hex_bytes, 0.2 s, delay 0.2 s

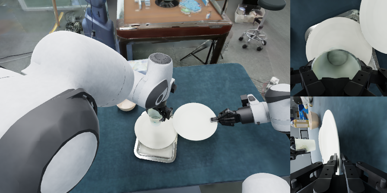R 324 731 431, -88 47 9, 47 88 -5, 6. L 46 687 432, 0 100 -1, 85 0 -53, 69. Camera 813, 0 79 62, 100 1 0

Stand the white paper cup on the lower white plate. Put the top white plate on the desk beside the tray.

8BE8E26DB7F77FB7FAFFB7FE80792C7FC7F87FA320
